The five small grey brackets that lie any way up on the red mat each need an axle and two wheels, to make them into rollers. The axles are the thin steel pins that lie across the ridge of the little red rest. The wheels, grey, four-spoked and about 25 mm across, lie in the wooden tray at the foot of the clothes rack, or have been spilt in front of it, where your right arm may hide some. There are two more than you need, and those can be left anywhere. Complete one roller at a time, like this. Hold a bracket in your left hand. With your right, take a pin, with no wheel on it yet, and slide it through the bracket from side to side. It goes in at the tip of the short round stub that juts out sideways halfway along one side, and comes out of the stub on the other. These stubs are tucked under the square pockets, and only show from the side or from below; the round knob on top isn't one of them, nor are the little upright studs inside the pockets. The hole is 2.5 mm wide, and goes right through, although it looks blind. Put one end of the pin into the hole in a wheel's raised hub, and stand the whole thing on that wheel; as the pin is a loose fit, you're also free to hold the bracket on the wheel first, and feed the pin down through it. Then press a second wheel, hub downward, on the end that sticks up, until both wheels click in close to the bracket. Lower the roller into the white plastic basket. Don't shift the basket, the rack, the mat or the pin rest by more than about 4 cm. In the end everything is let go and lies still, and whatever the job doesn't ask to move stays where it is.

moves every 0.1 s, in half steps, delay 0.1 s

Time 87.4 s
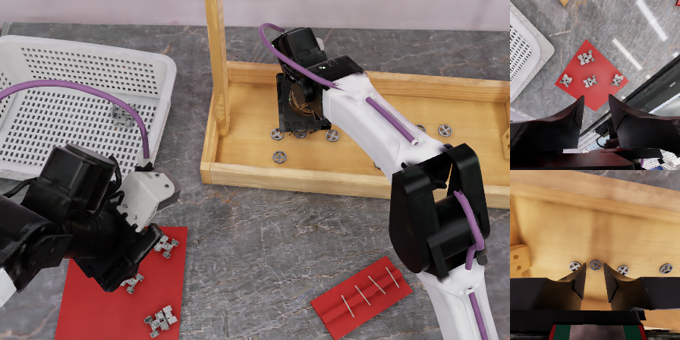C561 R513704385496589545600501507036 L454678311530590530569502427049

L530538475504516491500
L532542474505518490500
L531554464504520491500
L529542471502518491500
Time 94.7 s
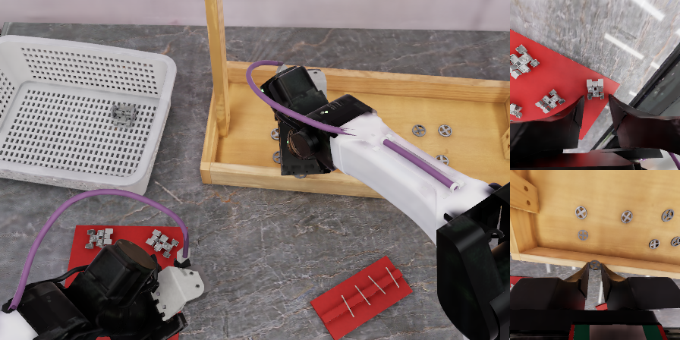C561 R511692358498589545600500506024 L460705294539590522550499413049

R501498498
R501498498
R501498498
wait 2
R502498499
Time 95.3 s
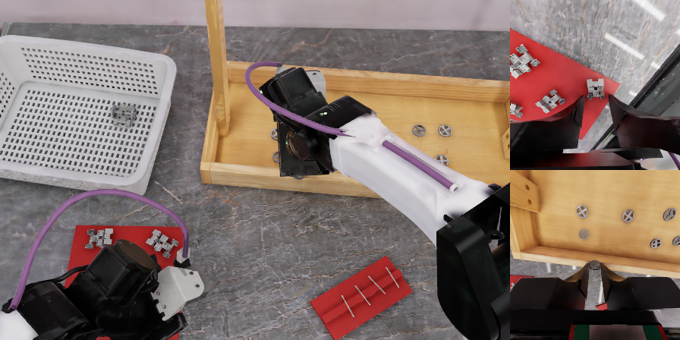C561 R511692357497589545600500506024 L460705294539590522550499414049

R504498499
R504498499
R504498501
R504498501
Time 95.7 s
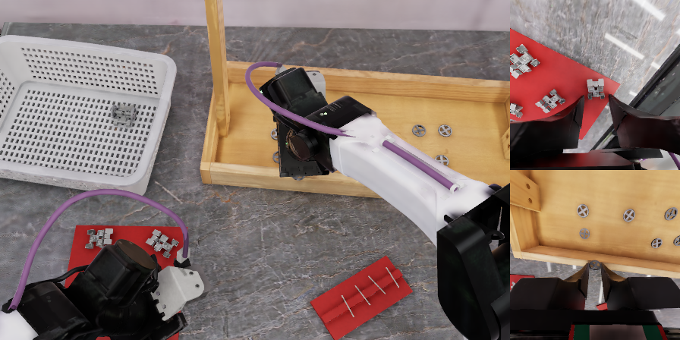C561 R511692357497589545600501506024 L460705294539590522550500414049

R504498501
R504496501
R502496501
R503498503
R503498503
R501498504
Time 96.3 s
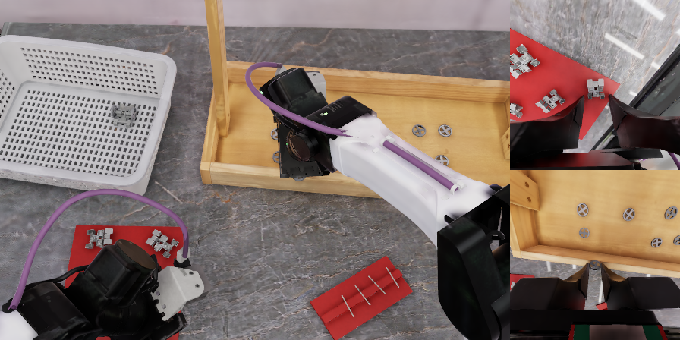C561 R511692357497590544600500506024 L460705294539590522550500414049

R501498504502500499516 L499502498500498500460
R501498502502500499516 L499502498500498500460
R501498504502500499514 L500502500500498500464
R501498504 L500502500500500500470
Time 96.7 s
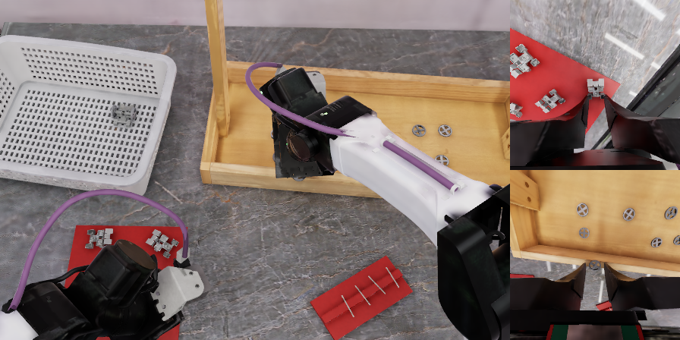C561 R511692357497590544600500506038 L460706294538590522550500414031

R501498504 L500502500502500499470
L500502500500500500470
R501486502 L500490500
R499476502 L500480500
R501464502 L500466500
R499452504 L500454500
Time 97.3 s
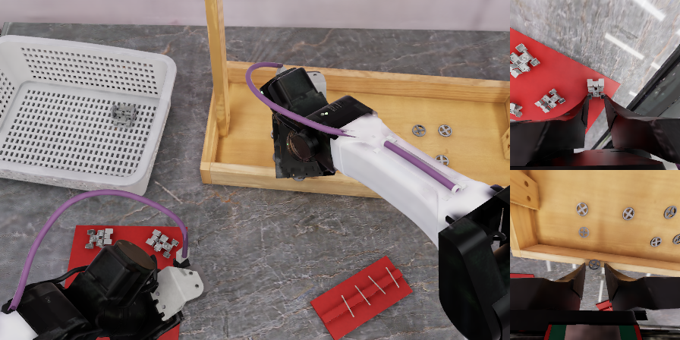C561 R511691356497590544600500506039 L460706294538590522551499414031

R506464479496494499500 L509450510500492492490
R513482450486488496500 L516452520499486482490
R521504423477482494500 L520460525497480474490
R517518430477484494500 L518466520497484476490
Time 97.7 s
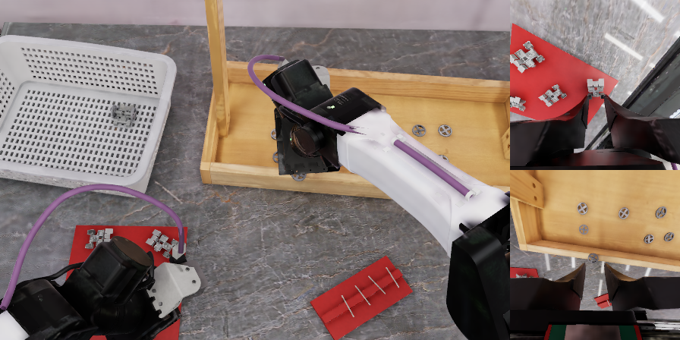C561 R513686354497590543600500508039 L459702294538590522554498416031

R516532420473482493491 L527464521496486472490
R513534417471480494491 L534460523497486470490
R517536401469476494493 L538458529498482463490
R509524422476480497500 L535462525499486469490
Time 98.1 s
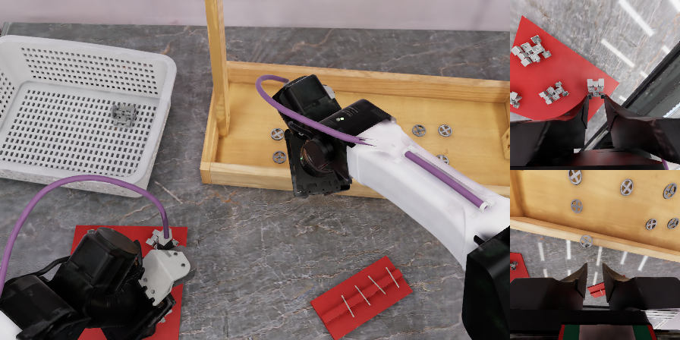C561 R517689344498594533599497515030 L459701296542588523562491422031

R506522421476478497495 L537460527501486466490
R506524419474478497495 L535460527501484466490
R513534400467474495500 L536458531499480463490
R509528418472480496500 L530464525499486469490
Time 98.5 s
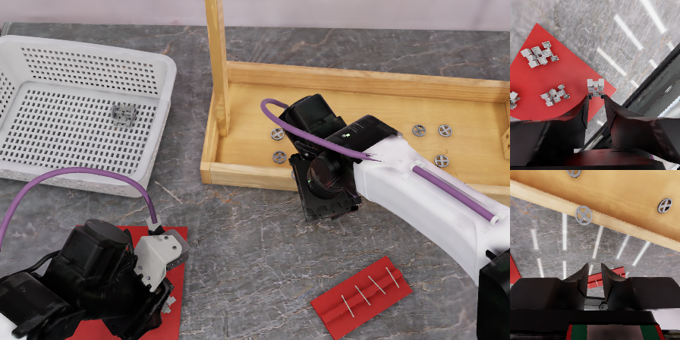C561 R519692333498597524597497524025 L461698299548584526568483429031

R509526416472480496495 L530466523499486469490
R510526414472478496495 L530466523497486468490
R518532397467476493500 L530466525496482466490
R519542394467476493500 L532460530496478459490
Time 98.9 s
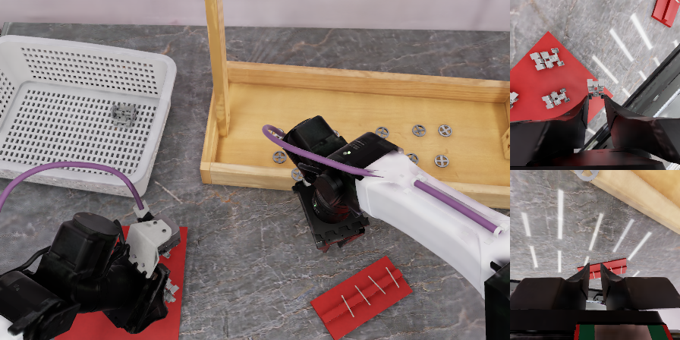C561 R522695323499599513595497532021 L463696302554579529573474437031

R518550397467476493500 L537458533497474455490
R512544421474482495500 L531460528499480461490
R504528449481488499500 L534456532498478459490
R495514476490492501500 L536450537500476456490
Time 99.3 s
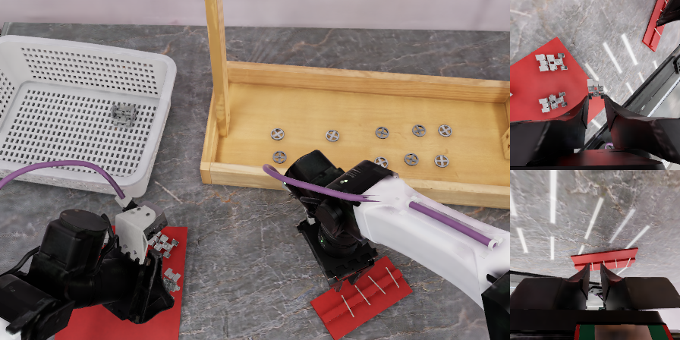C561 R525701310503600501591497541021 L465694306559573534577461449031

R494508485492496502500 L537448541498470451490
R494508485492496502500 L538446543497468449490
R494508485492496502500 L536442546497466449490
R494508485492496502500 L537438548499466448490
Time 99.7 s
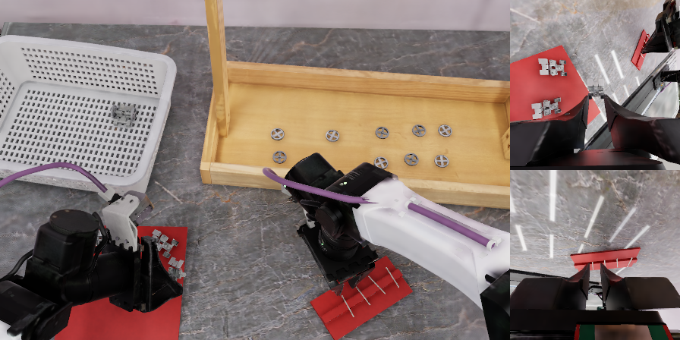C561 R525701309502600500591498542021 L467692310564564541577446464031

R494508487494498502500 L535436550499466446490
R497508488 L534438551499464448490
R498506492 L530438552499464448490
R499506496 L528438554500462450490
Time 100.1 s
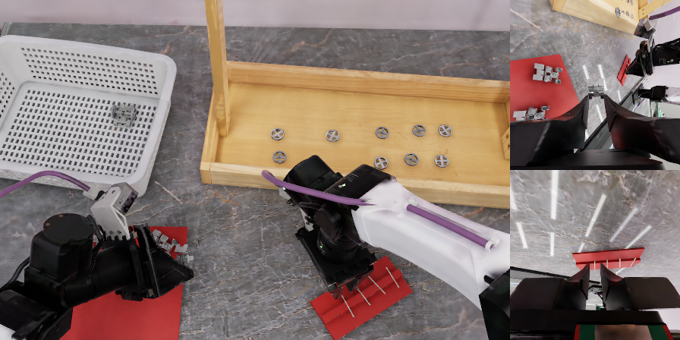C561 R525702308501600498590500543021 L470688315568553550569430481031

R500504500 L526436555502460449490
R502504499 L527436557502460451490
R502504499 L526434555502460451490
L525432557502458451490
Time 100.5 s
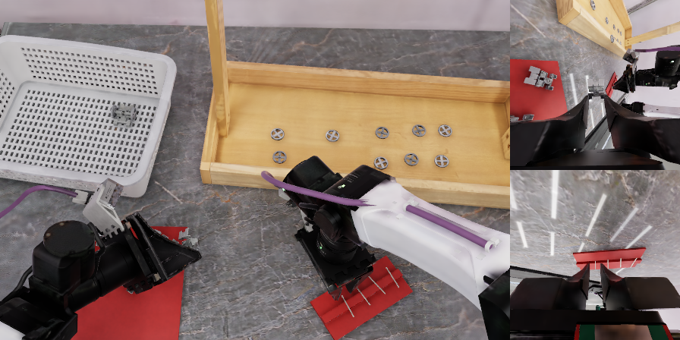C561 R525702307501600497590500543021 L472685320566544561556417498031

L523430556504458451490
L521430556504456449490
L513438546507466460490
L509438545508468462490
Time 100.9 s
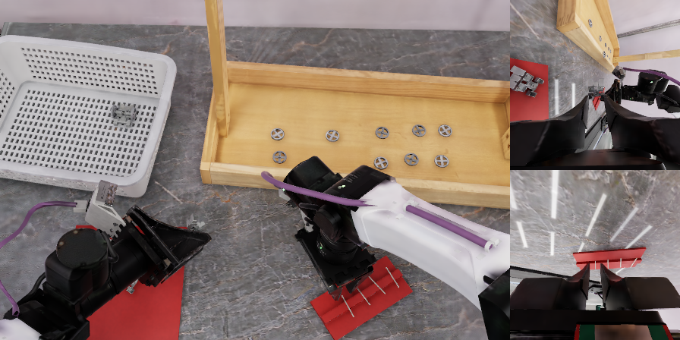C561 R525702307501600497590500543021 L475683325561536570540409512031

L509438543508470464490
L509442539507472467490
L509450531507478475490
L507448529509480474490
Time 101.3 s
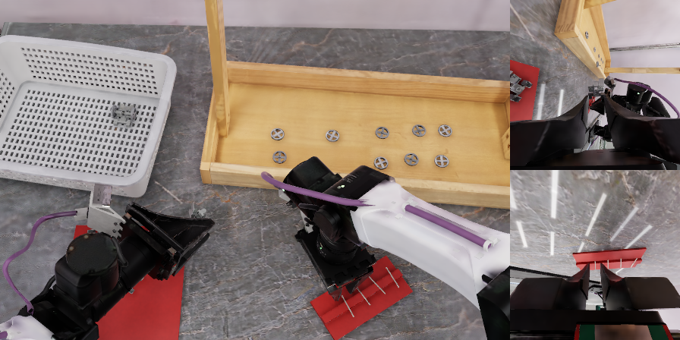C561 R525702307501600497590500543021 L476680328556531577527406518031

L507448531509480474490
L509450531507480475490
L509448531507480475490
L509446531510482476490
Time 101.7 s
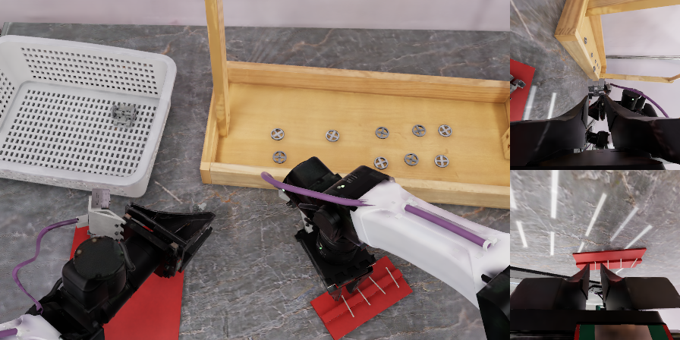C561 R525702307501600497590500543021 L476680330551529581519404522031

L508446529511486480490
L507448525512490484490
L509446522515494487490
L510446520516496489490
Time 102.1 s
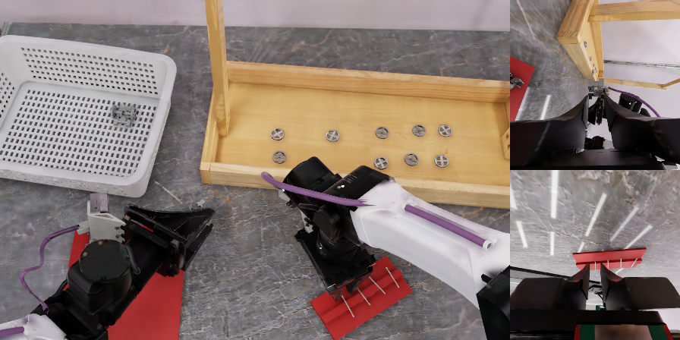C561 R525702307501600497590500543021 L475680331547528584513404525031

L511448518514498490490
L511454516512500490490
L507470508508500493490
L503484503
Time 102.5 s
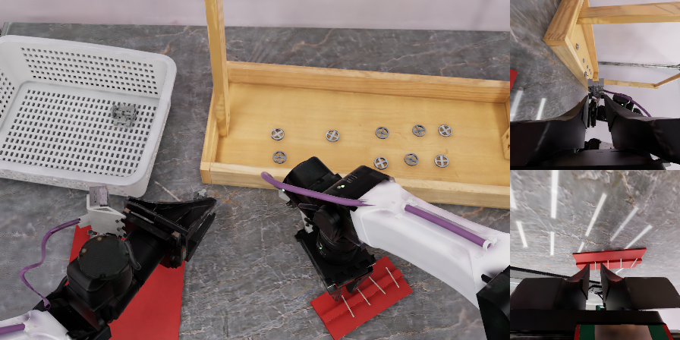C561 R525702307501600497590500543021 L476674334547522585509402520031

hold
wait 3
R499506502
R499512502500502500500
R499516502500504500500
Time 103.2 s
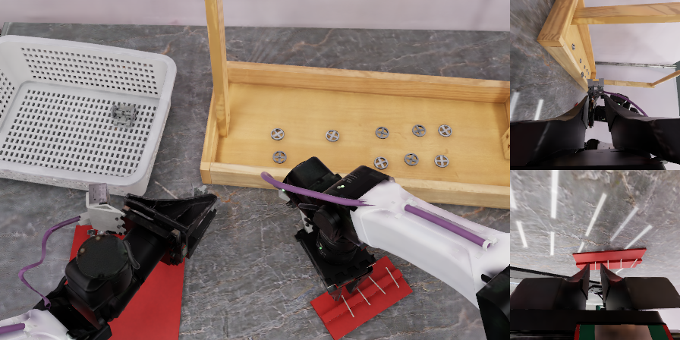C561 R525703307501600497590500543021 L477673334547520586508402519031

R500518500
R500516500
R500512500
R499506502
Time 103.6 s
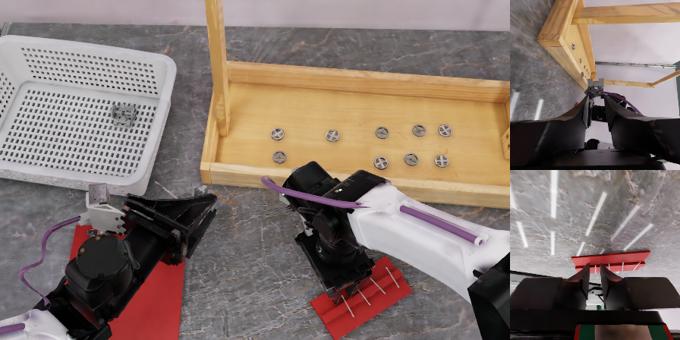C561 R525705307502600496591500542021 L477673334547520586508402519031

R497502505
R497500505
hold
hold
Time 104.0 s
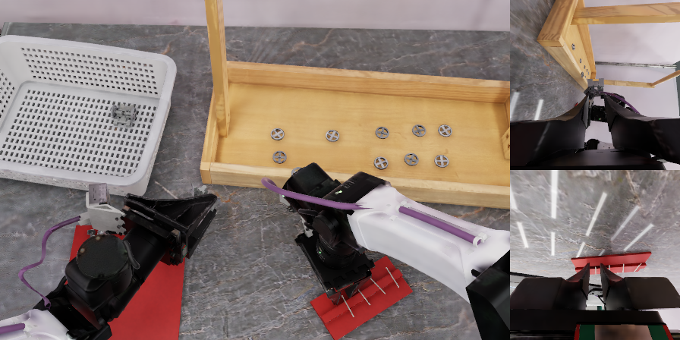C561 R525706307501600497591500542021 L477673334547520586508402519031

hold
R499498502500500500479
R499498502500500500479
R499498502500500500488
hold
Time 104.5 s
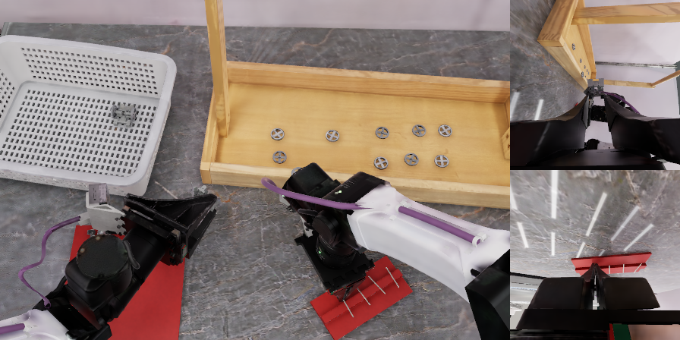C561 R525706307501600497591500542000 L477673334547520586508402519031

hold
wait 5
R497494505
R498490507
R497480505
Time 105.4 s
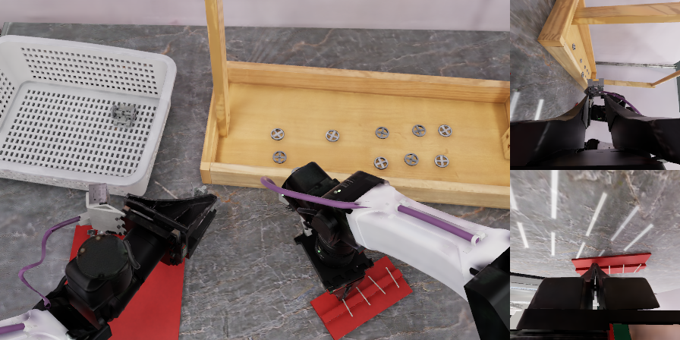C561 R524706307501600497591500542000 L477673334547520586508402519031

R501472502
R503462495
R506456492
R506456500507498504500 L515474502
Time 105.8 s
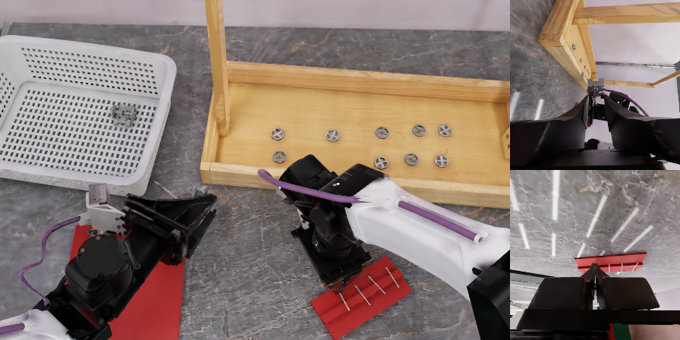C561 R523703309501600497591500542000 L477673334547520586508402519031

R507456508518498511500 L531450506
R506456515526496517500 L542426509
R505464511523494514500 L528448511
R507472517528494517500 L526472511495494506490
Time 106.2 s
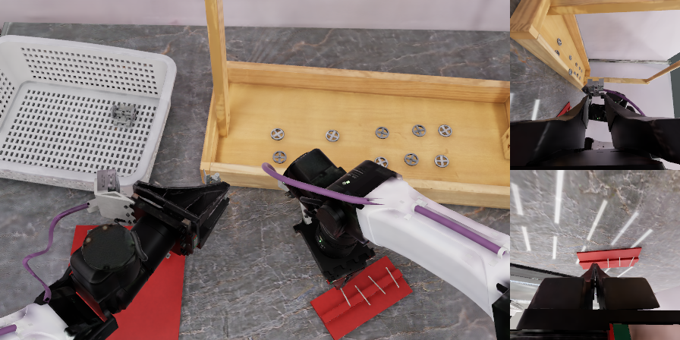C561 R523697310497600503591502542000 L483661334551515585505401514031

R505478526530492518500 L529486512492492509490
R507480525530492518500 L532486511493494506490
R502468537540492524500 L544492516507494496490
R498462544548490528500 L548516521519492488490
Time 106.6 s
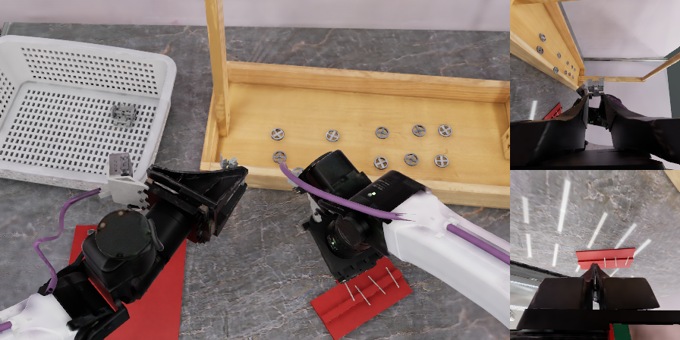C561 R524694311489599514590503544000 L489653335551513585505401513031

R498462544548490530500 L554554522518492491490
R495460547550490529500 L552558520518494489490
R491466546543490525500 L531536514517492487490
R489470541540488524500 L523530514516492485490
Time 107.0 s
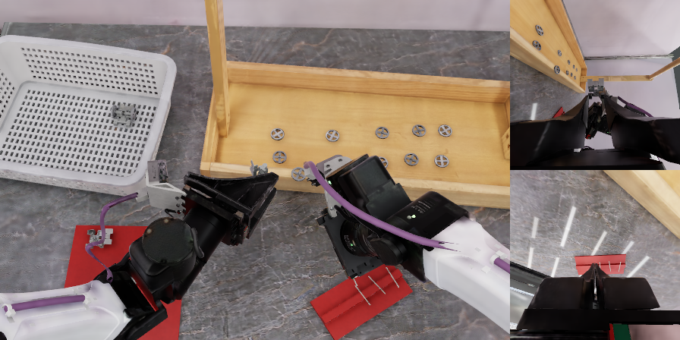C561 R525689316478592532588505547000 L499664337551511585505401509031

R489468541538488524500 L523536514513494488490
R493466540541490526500 L530552516509494489490
R491468534535492521500 L520534513508494491490
R488464537540490522500 L525528520508496491490
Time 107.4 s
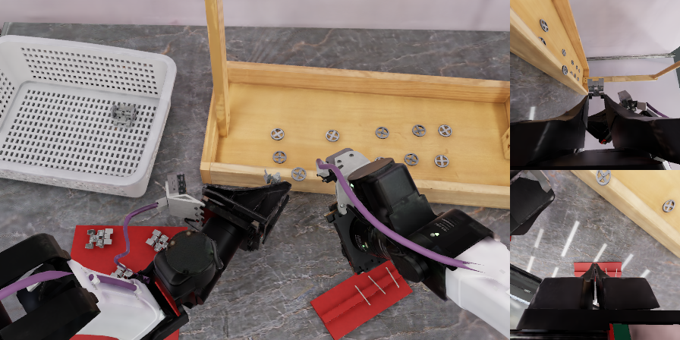C561 R526685320468584545587506550000 L505675339550508586504400507031

R487460539543488525500 L525526530509496489490
R492464536540490524500 L524526533508496491490
R491454542545490526500 L524542545503496497490
R487446548553488530500 L522536554
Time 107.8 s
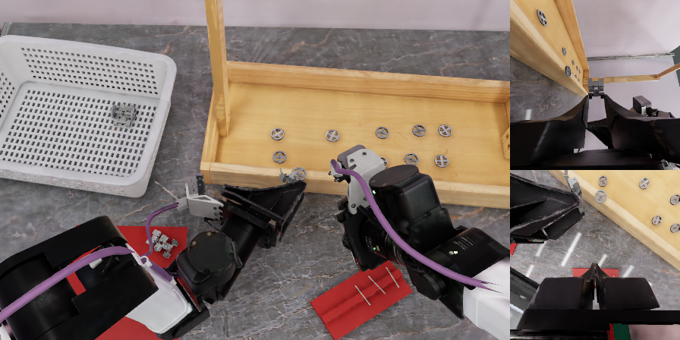C561 R526683322462576553585507552000 L510679343550504586501400504031

R486442552558486533500 L515520546503498495490
R489436553563486536500 L501518531
R485426556567486537500 L488518510
R483420555569486538500 L492514502
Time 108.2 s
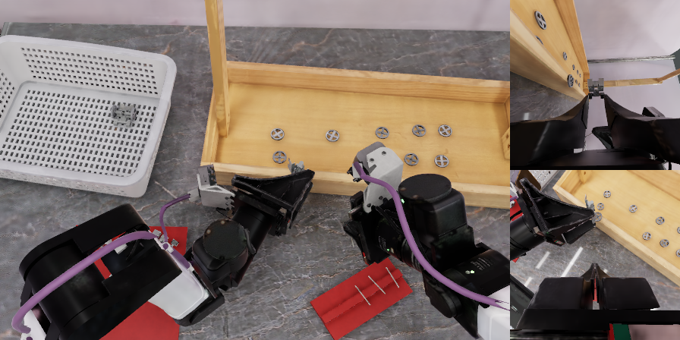C561 R527680327452560564583508555000 L513681348548502587499400503031

R482414553571484537500 L492514502
R484408553571484537500 L492514502
R482410553573484537500 L492514502
R481418547568486534500 L492512500
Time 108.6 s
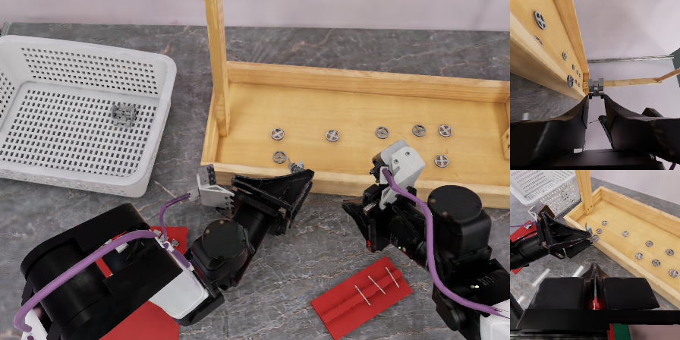C561 R526675333442535573580507560000 L513681349549502587499400503031

R482428532558488527500 L496510499
R480428525547490519500 L497506497
R483430520540494515500 L497508497
R484446517531496512500 L497508497
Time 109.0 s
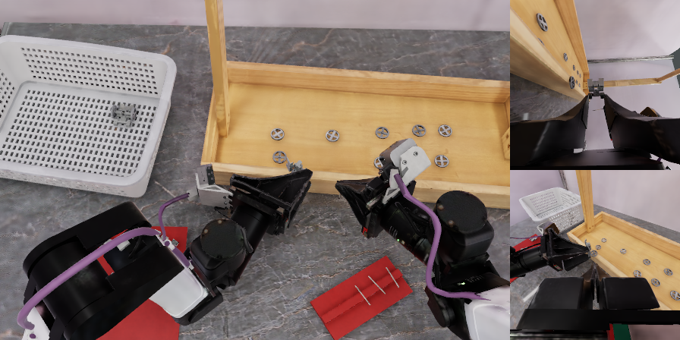C561 R524671339436516576577504564000 L513682349549502587499400503031

R484460515523496508500 L498504499
R486462517519496507500
R484458517521498506500
R483454520521498508500
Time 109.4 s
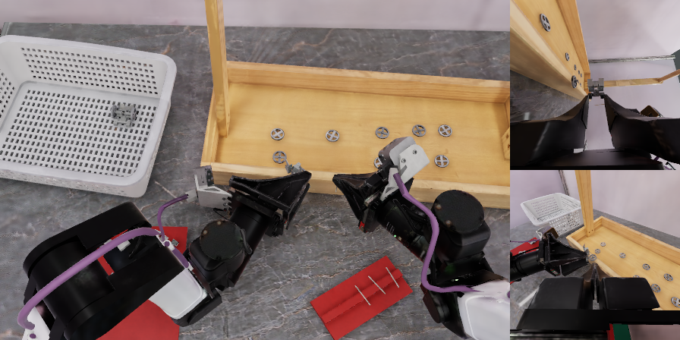C561 R524672341436513576577504564000 L512682349549502587499400503031

R485456513521498506500
R488456508519498507500
R489454505519498507500
R491454505518498505500
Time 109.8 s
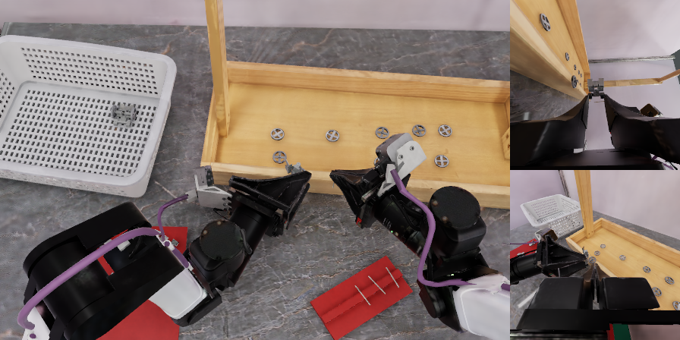C561 R523672342436512576577504564000 L512682349549502587499400503031

R491456505518498505500
R491458505518498505500
R492462502516498506500
R494468502514498504500
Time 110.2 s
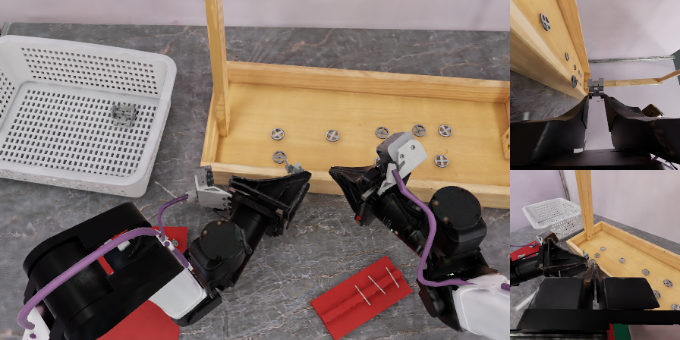C561 R522669343435508576576502565000 L512682349549502587499400503031

R496478501509500502500
R498488501
R499494498
R502498499
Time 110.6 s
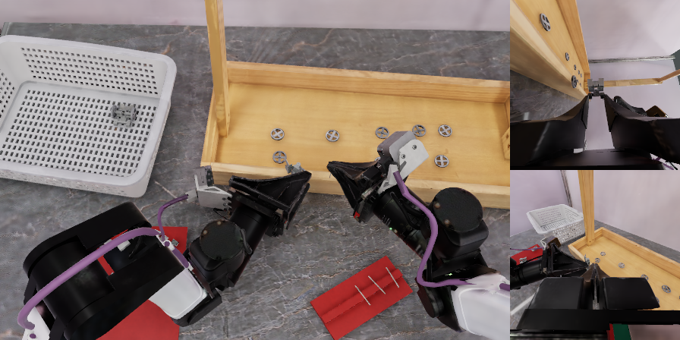C561 R521666343435504576576501565000 L512682349549502587499400503031

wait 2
L502506508501498502490
L506512513
L508516519
R502506499 L507512517
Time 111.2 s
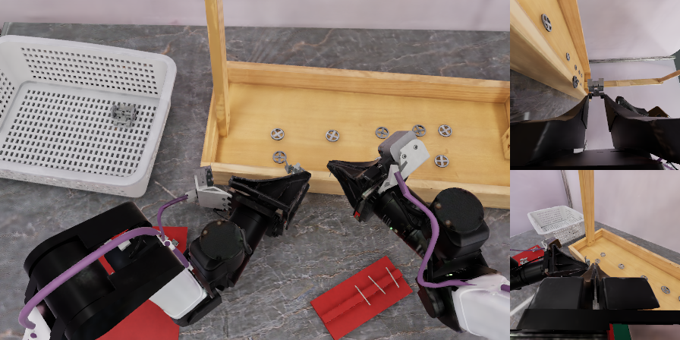C561 R521665343435503576576500565000 L512684349549503587500400504031

R502506499 L509504516502498501490
R502506499 L511500516
R502506499 L513500515
R502506499 L512508513
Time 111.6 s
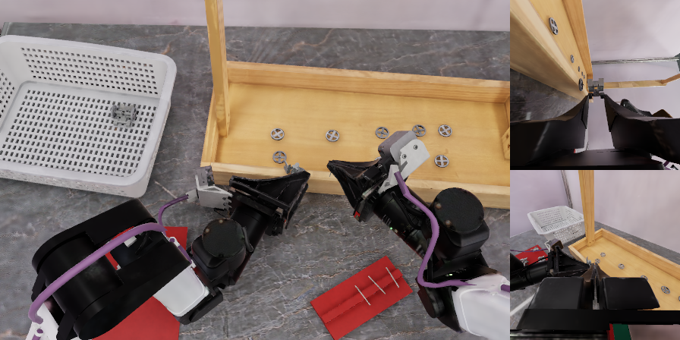C561 R521665343435503576576500565000 L512686351548504588500400505031

R502506499 L509510510
R502506499 L509504508
R502506499 L508494506
R502504499 L508492506
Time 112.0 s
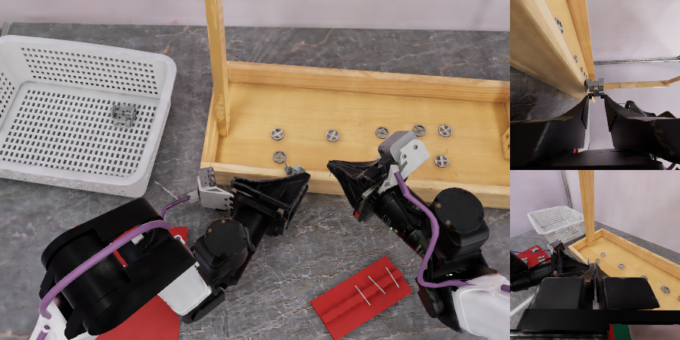C561 R521665343435503576576500565000 L512688351548505588501400505031

R502504499 L508492506
R502504499 L508492506
R502504499 L508492506
L508492506
L505494503
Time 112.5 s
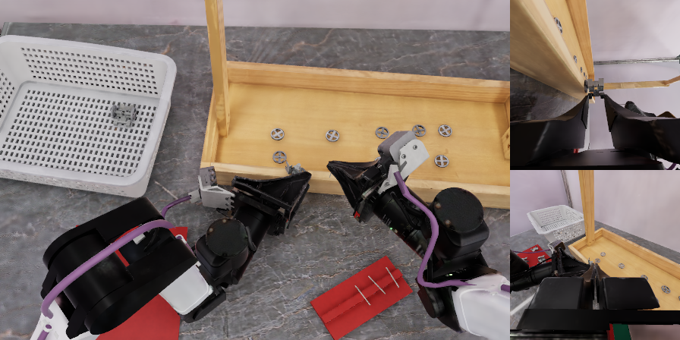C561 R521666343435504576576500565000 L513688352548505588501400505031

L502494501
L500496500
hold
hold
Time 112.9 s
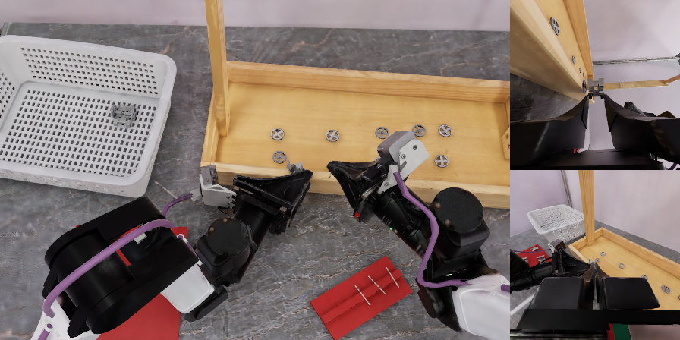C561 R521666343435504576576500565000 L513688352548503588501400504031

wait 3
R484500515
R468500532
R468500534
R462502540
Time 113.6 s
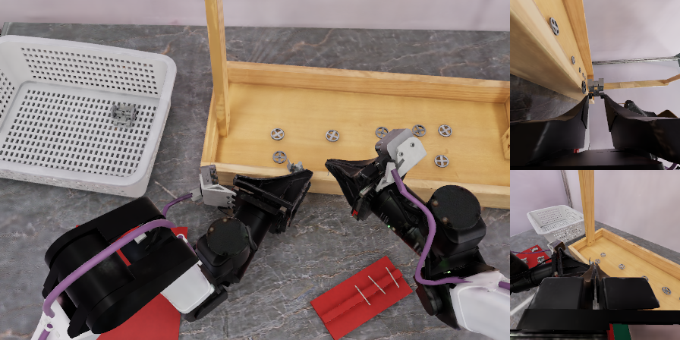C561 R520666344434504575575500566000 L513687352548503588501400503031

R467504537
R468502539
R468506534
R475508528
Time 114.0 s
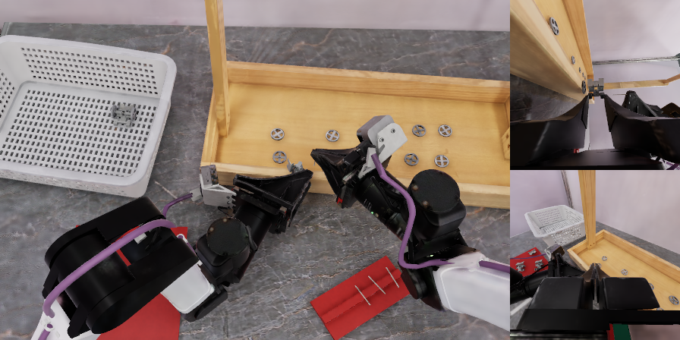C561 R515666349434505575575501566000 L513687352548503588501400503031

R478510523
R481504520
R482498518505500503500
R484498515507500504500
